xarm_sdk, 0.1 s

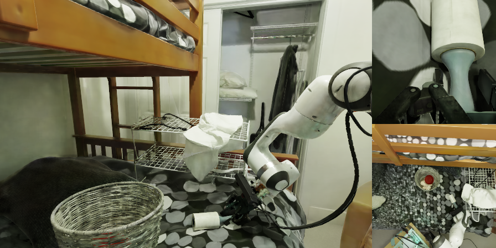R 644 79 31, 38 62 -68, 92 -30 24, 44. Camera 70 568 596, 86 -46 -22, -47 -88 0
arm.set_servo_cartesian([644.4, 79.4, 31.2, 160.7, -43.5, 85.4])
arm.set_gripper_position(429)

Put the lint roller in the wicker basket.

arm.set_servo_cartesian([644.2, 79.3, 30.9, 160.7, -43.3, 85.5])
arm.set_gripper_position(428)
